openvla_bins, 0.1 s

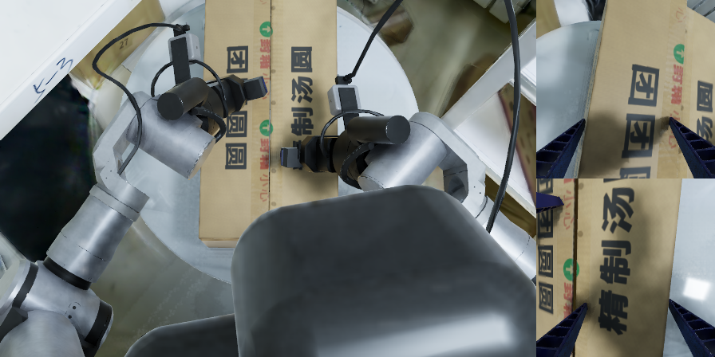R 73 -43 1057, -38 -14 92, 93 -4 37, 103. L -66 -154 1073, 24 -39 89, 92 -19 -33, 103. Camera 1196, 0 -19 -98

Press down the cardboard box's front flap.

126 128 128 126 128 133 251 129 124 129 129 127 131 255
